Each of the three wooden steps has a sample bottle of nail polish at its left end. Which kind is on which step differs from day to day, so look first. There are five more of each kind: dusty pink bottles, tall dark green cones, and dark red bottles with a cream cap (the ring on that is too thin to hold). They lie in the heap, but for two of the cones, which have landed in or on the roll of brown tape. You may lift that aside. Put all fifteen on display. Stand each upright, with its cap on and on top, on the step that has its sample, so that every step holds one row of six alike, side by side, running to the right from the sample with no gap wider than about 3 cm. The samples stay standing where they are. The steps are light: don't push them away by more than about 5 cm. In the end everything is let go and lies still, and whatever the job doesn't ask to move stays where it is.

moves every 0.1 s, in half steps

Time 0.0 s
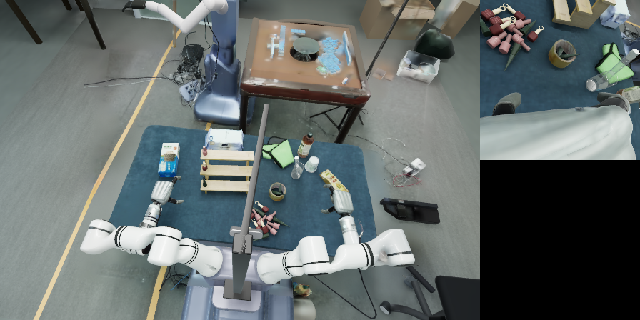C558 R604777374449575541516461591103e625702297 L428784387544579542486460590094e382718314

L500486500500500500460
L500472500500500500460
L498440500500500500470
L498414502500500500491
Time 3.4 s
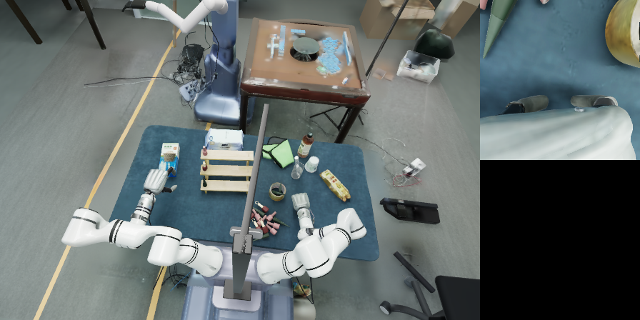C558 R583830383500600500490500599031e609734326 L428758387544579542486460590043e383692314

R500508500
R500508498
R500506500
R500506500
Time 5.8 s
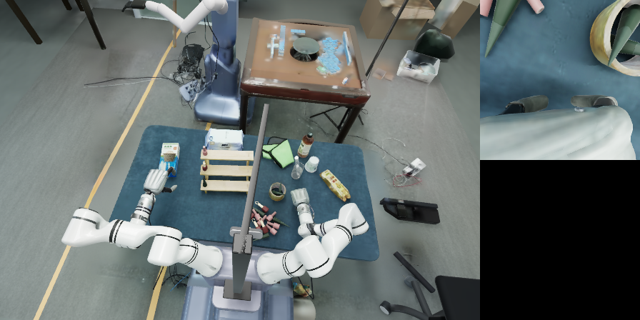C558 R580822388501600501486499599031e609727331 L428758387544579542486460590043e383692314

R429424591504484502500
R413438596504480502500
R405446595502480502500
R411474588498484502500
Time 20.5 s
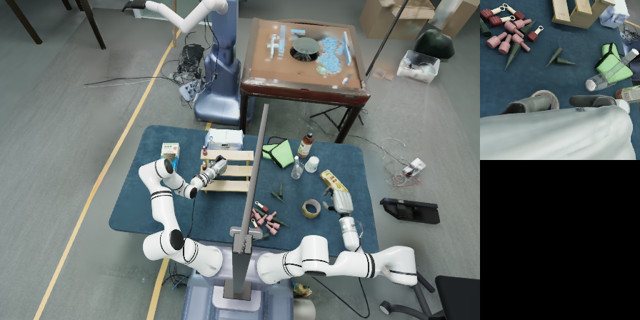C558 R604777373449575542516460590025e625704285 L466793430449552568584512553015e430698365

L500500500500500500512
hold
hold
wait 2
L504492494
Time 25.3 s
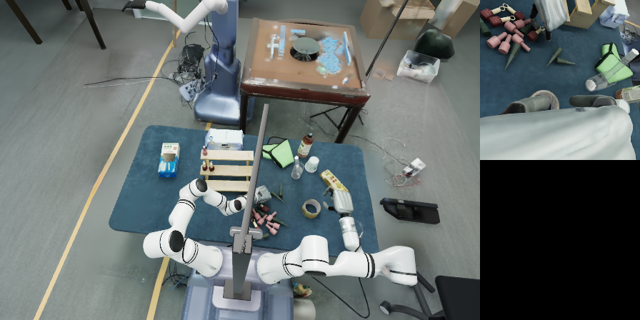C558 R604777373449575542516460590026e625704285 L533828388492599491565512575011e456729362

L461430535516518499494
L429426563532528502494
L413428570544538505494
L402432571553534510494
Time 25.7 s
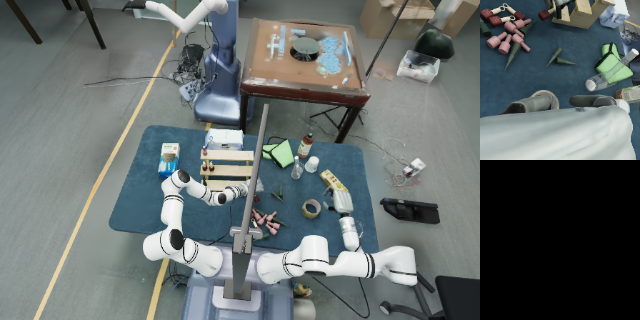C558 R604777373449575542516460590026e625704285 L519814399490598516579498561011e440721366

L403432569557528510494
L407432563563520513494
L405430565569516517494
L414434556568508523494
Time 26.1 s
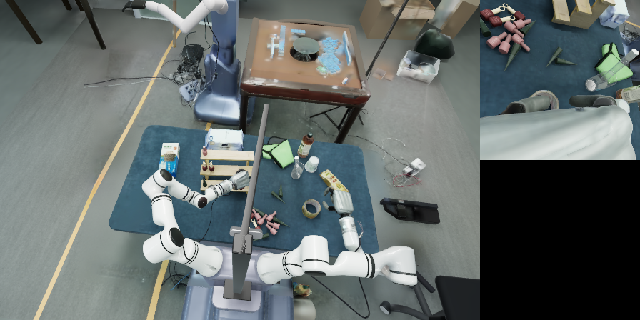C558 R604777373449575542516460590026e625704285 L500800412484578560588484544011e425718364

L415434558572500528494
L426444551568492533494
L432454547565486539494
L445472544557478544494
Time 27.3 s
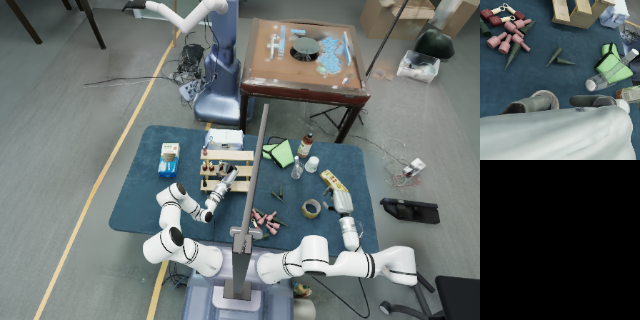C558 R604777373449575542516460590026e625704285 L478792430446500584584500554011e436737360

hold
L502502498
L500504496
L500506498
L498506502
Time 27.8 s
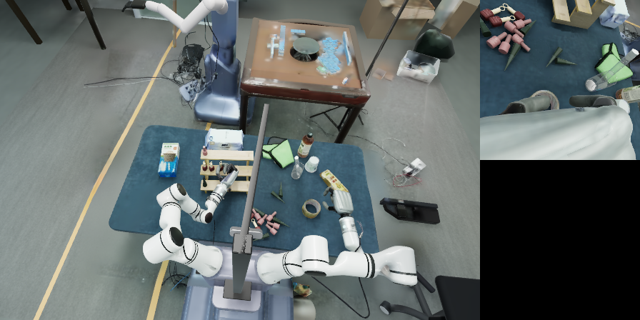C558 R604777373449575542516460590026e625704285 L478793429446500584584500554011e436737359

L500506502
L500506500
L500506500
L500506500
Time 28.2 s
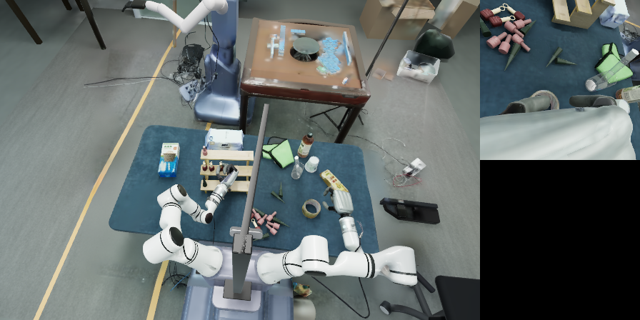C558 R604777373449575542516460590026e625704285 L478794429446500584584500554011e436738359

L500500500
hold
hold
hold
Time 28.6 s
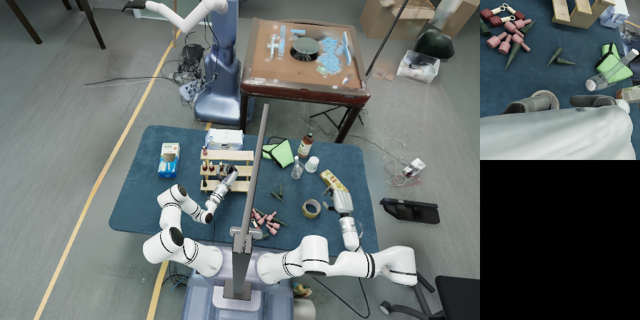C558 R604777373449575542516460590026e625704285 L478794429446500584584500554011e436738359

hold
L500500502500500500519
L500500502500500500519
L500500502500500500512
hold
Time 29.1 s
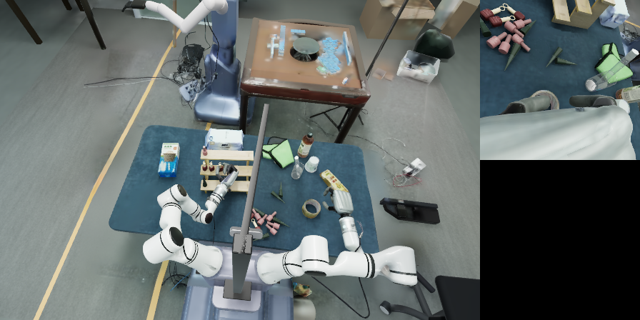C558 R604777373449575542516460590026e625704285 L478795429446500584584500554020e436738359

hold
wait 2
R490504499500498500506 L505494492
R480510500500498500506 L511488483
R448522500500494494500 L515466465493498485500
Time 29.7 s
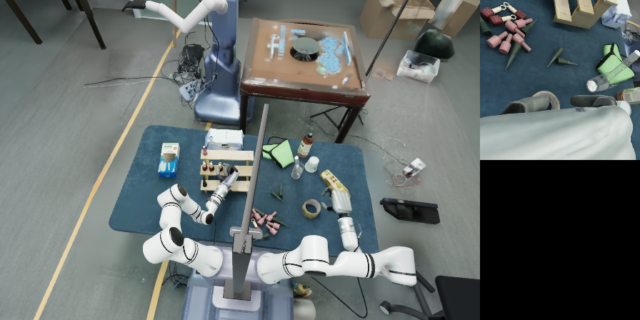C558 R601779373451577541514460591028e625706285 L479793426446502584584500554020e435737359

R424532498501490490500 L512444453486494471500
R396544496501478484500 L489434461478490448500
R384550497500468474500 L466440471471488434500
R376554495500464468500 L439442479473486430509
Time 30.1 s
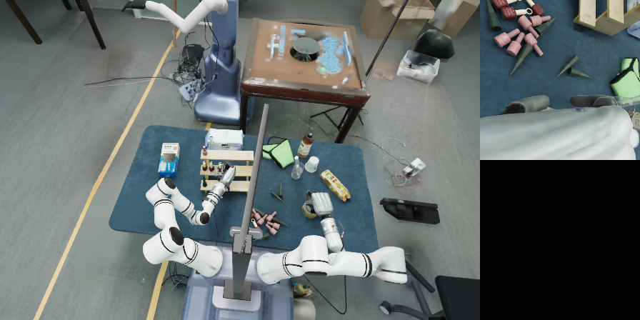C558 R583788373459585534491459591028e624717288 L476782419449538577576478561022e424728360

R378554495502462468500 L432446475473488428509
R376556491504462468500 L416454470477488428506
R380558491507462466500 L410458467481488428500
R378558489504460468500 L405466461481486430500
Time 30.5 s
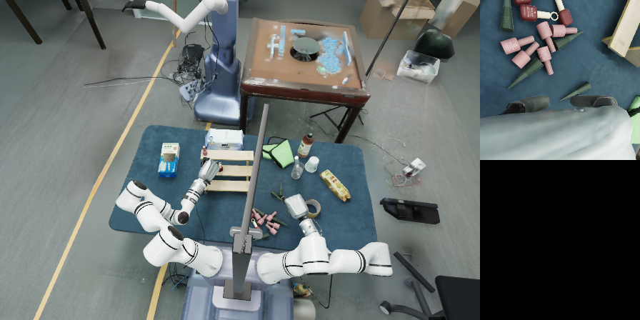C558 R559799372475592529457462582028e621730295 L460773412474573564550454573026e401717349

R380556489504460468500 L403468455483486433500
R381556487506460468500 L404472447483486433500
R381556485506462468500 L408474443483486433500
R381558485507460466500 L416470440483486433500
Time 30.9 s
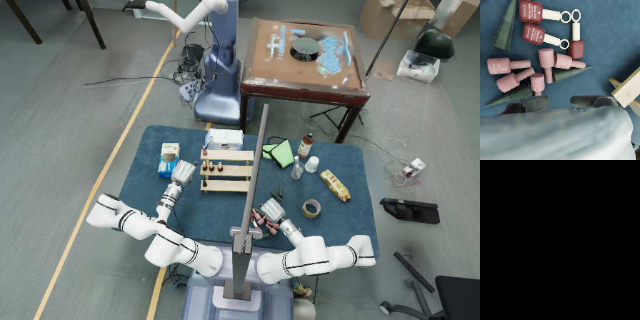C558 R536810370491595530428473564028e615742304 L443767402512585551514447584026e387706331

R381558483507458466500 L422468438481484432500
R397556482504464472500 L430464439482486443500
R411552483504472478500 L439462437484488451500
R445540488503486488500 L459470453490494473500
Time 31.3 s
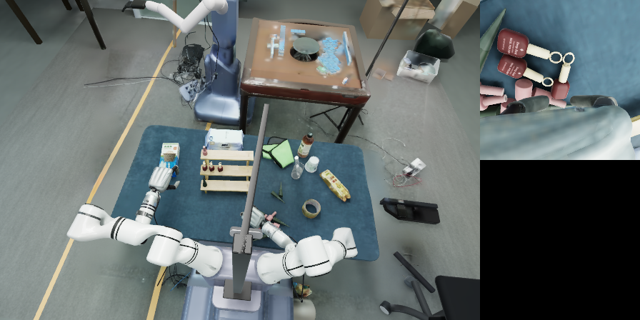C558 R518820367503594533412486545028e605750313 L430760390542580543487458590026e383696319

R469528488498494496500 L474482470496498494500
R490516495 L493490485
R494506498 L498496494
hold
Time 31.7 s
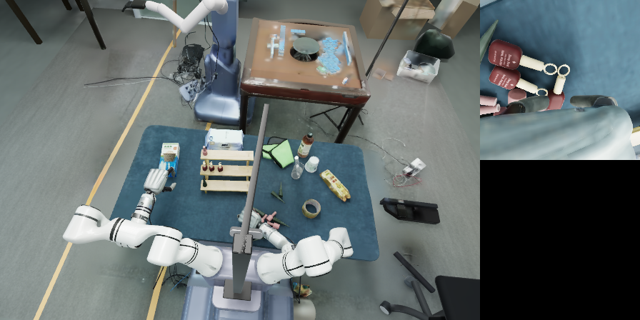C558 R516823366503594533411488544028e602753314 L428758387543579543486459590026e383692316

hold
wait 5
R497510492507500509496
R491520485513500517500
R493532485515498511500
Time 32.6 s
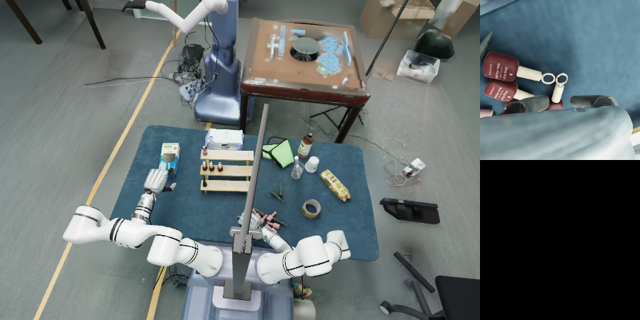C558 R514826364496593537412479543029e600756312 L428758387544579543486459590026e383692316

R492534495514500507500
R496524500508500505500
R498514502
R500506504502500500473
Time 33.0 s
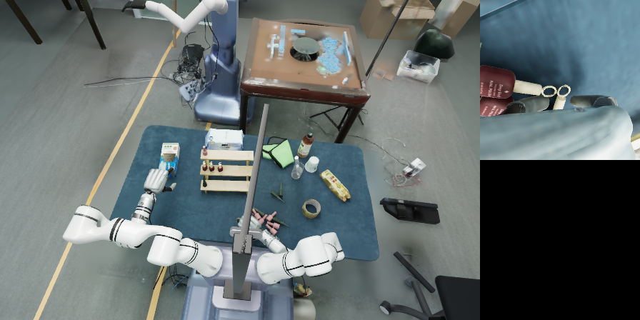C558 R513831364494591541413475542020e596760311 L428758387544579543486459590026e383692316

R498504502500500500473
R500502500500500500492
R500500500500500500492
R500500500500500500492
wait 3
R500490500
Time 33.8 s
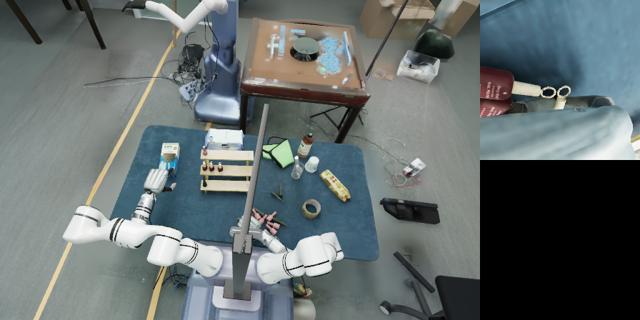C558 R513831364494591541412476542012e596759312 L428758387544579543486459590026e383692316

R500482502
R500456522491498511492
R499436540482496523492
R497428568469498536492
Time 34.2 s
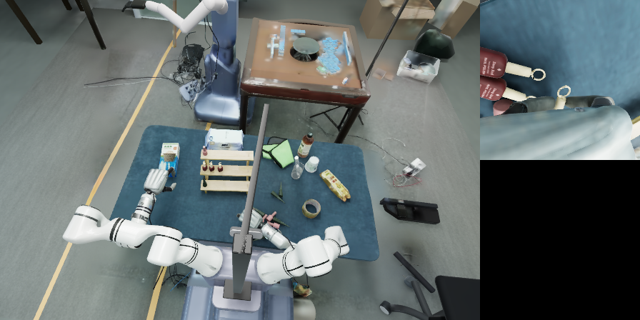C558 R512823368481594529416470544012e600752318 L428758387544579543486459590026e383692316

R492436580455498545492
R493438594449504542492
R491438598447508536492
R483438595446516530492
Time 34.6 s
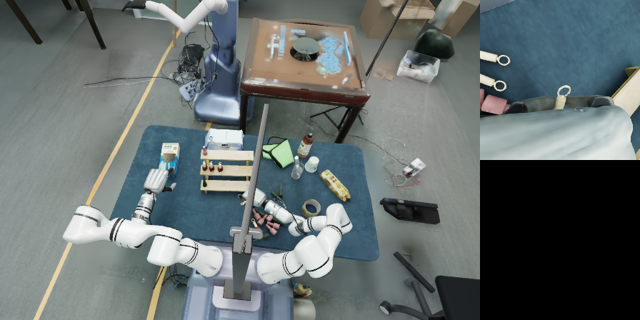C558 R509811384452587493429466562012e600738334 L428758387544579543486459590026e383692316

R479436595446522526492
R469434592446528528492
R465434594448532528492
R457436593456540531492
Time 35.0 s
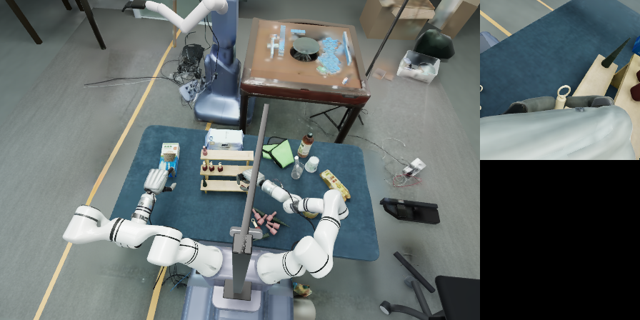C558 R503798403432568475451483586012e594728344 L428758387544579543486459590026e383692316

R453436595464546531492
R445446586477554540492
R446454584493560544492
R453476571507560541492
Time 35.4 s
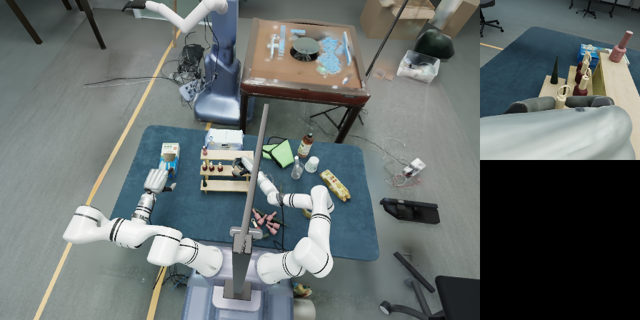C558 R493789420410544498491486599012e581732348 L428758387544579543486459590026e383692316

R461486565519560538492
R473506544520544528492
R482520529517528515493
R495520518510512505493
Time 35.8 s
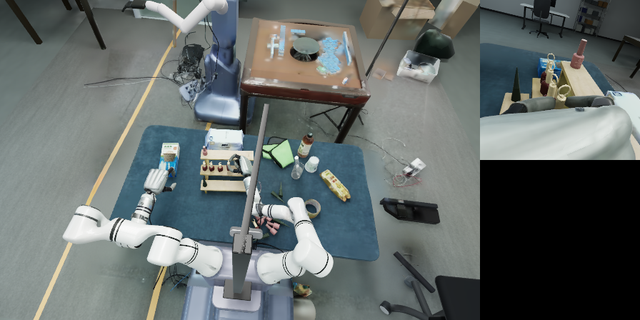C558 R488791429407527527520477595012e563747343 L428758387544579543486459590026e383692316

R498512506
R502504502e490492505
Re491490507
hold
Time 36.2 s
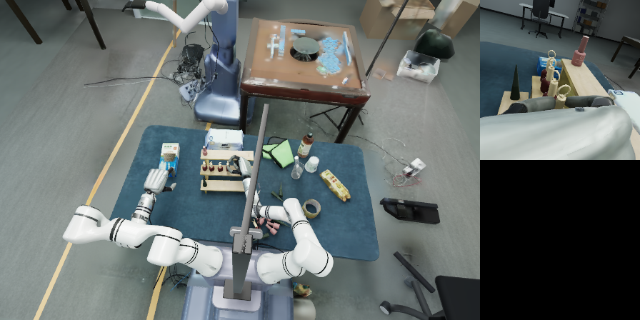C558 R488793428407527527521476595012e560748343 L428758387544579543486459590026e383692316

R506494504
R504494504
R504496504
hold
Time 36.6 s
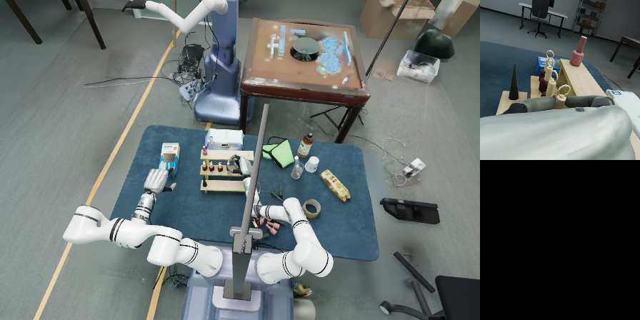C558 R488792429408527527521476595012e560748343 L428758387544579543486459590027e383692316

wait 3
R500502498
R502504498
R502506498
R500510498
R498510496
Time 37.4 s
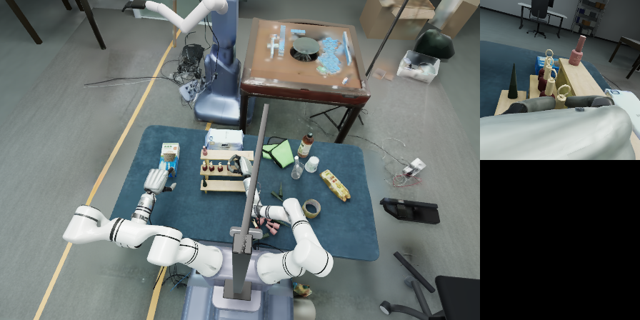C558 R489793429408527528521475594012e559748343 L428758387544579543486459590027e383692316

R498510496e488494505
R496510496e486492505
R500508500
R502506500
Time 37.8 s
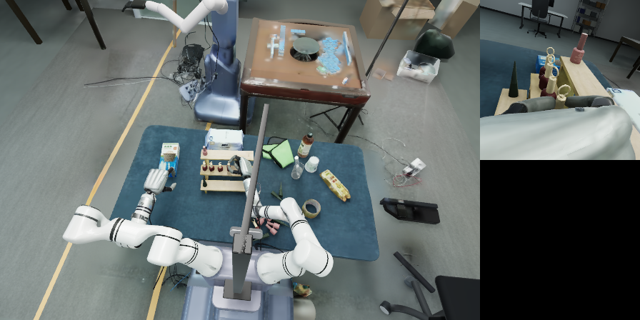C558 R489794429408527528521475595012e558747344 L428758387544579543486459590027e383692316

R498510498
R498510498
R500500500
R500500500500500500493
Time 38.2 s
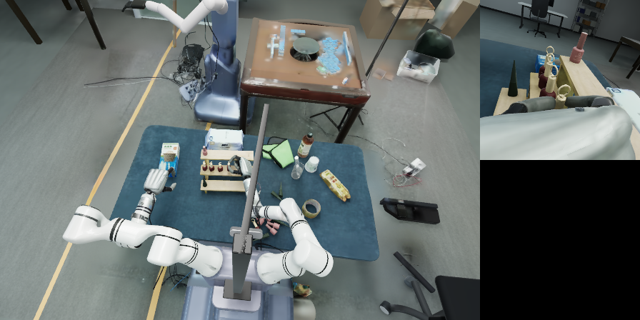C558 R489794429408527528521475594012e557747343 L428758387544579543486459590027e383692316

hold
hold
R498502498
hold
R498502498500500500518
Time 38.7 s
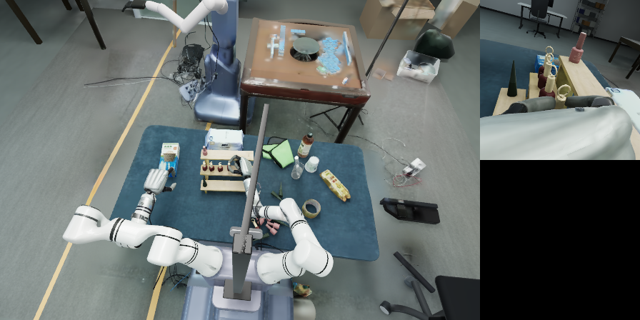C558 R489794430408526528521475594012e557747343 L428758387544579543486459590027e383692316

R498502498500500500518
R500500500500500500513
hold
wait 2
R508492499
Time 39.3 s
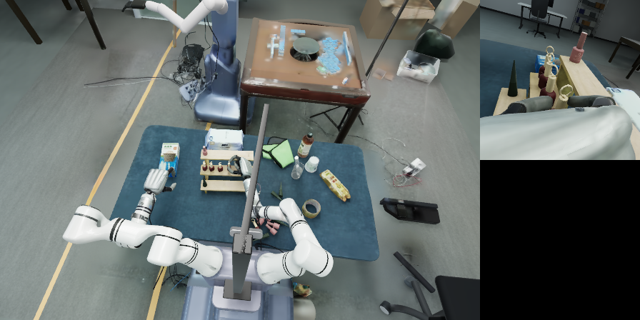C558 R489794429408526528521475594019e558747344 L428758387544579543486459590027e383692316

R514486497
R545480489496496494500
R568478481491492487500
R592492479486480469521
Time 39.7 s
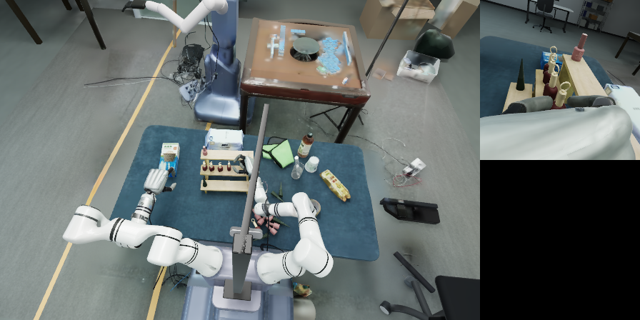C558 R498790426409535521514476596023e571739347 L428758387544579543486459590027e383692316

R594514471481468454521
R601532469486462449513
R601540465492458447505
R607548464502458446500
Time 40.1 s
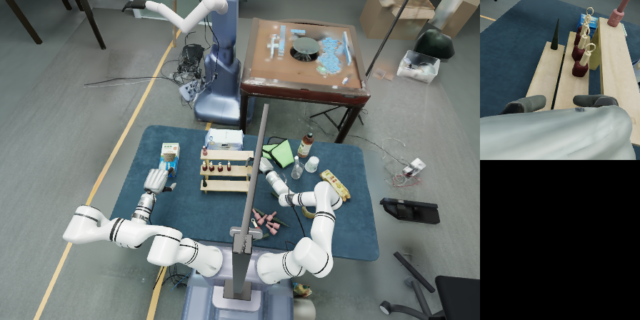C558 R517795421424565496480483597037e588721349 L428758387544579543486459590027e383692316

R609550466512458449500
R611554468518460449500
R613554470524460448500e525488486
R609552470528462450500
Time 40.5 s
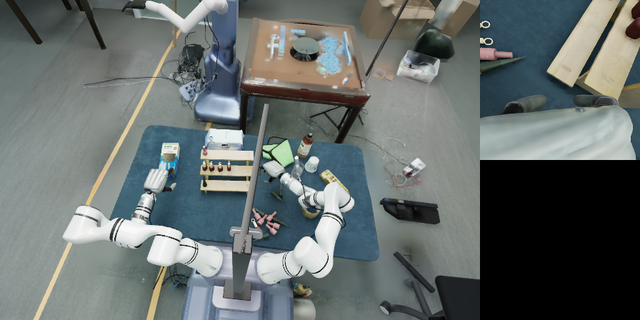C558 R538805414454588489448483584037e596716346 L428758387544579543486459590027e383692316

R607550468532462450500
R601552465534466450500
R597554467536470451500
R579556468531478458500
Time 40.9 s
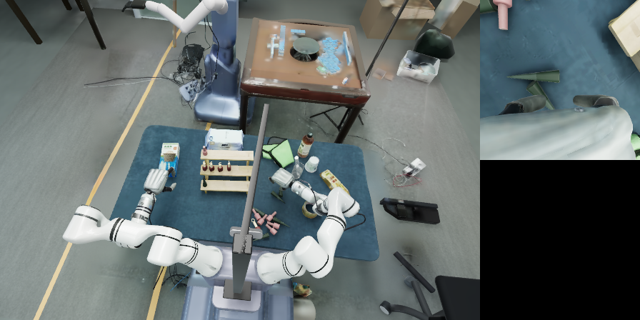C558 R557815409490599507425488565037e600719342 L428758387544579543486459590027e383692316

R565560469525484464500
R536548479513492481500
R515534489505496492500
R502516496
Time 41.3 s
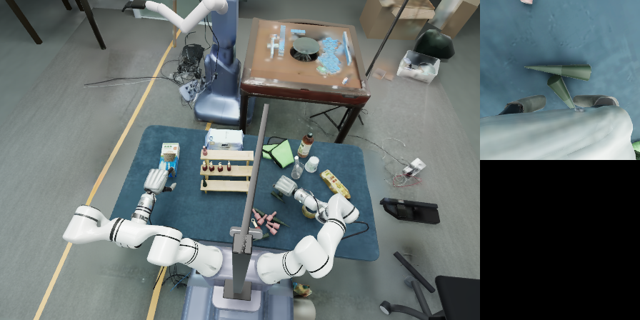C558 R564823406502599516419492559037e602726339 L428758387544579543486459590027e383692316

R502508496
hold
hold
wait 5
R498512502
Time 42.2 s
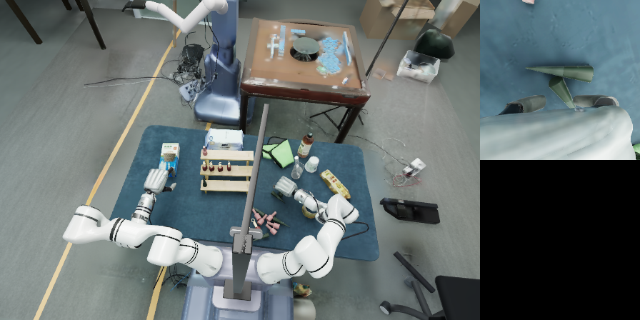C558 R564824405502599516419492559037e601727339 L428758387544579543486459590027e383692316

R496522504
R496532502
R496534502
R498526500
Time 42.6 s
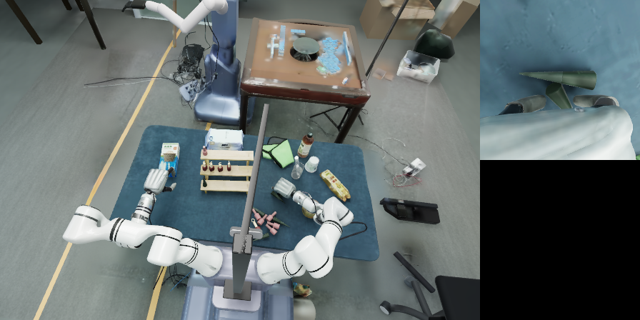C558 R563830406502599516419493559037e599733338 L428758387544579543486459590027e383692316

R498514500
R500508502500502500460
R500506502500500500460
R500504502500500500486
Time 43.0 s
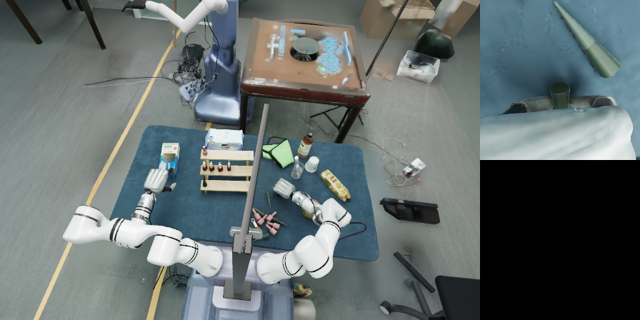C558 R563831406502599516420492559018e598735338 L428758387544579543486459590027e383692316

R500502498500500500486
R500502498500500500486
hold
hold
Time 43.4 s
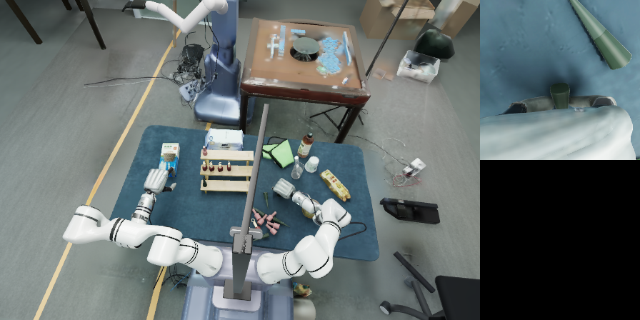C558 R563831406502599516419492559018e598734338 L428758387544579543486459590027e383692316

hold
R498492498
R498482498
R479454488500492500490
R461430481504484500490
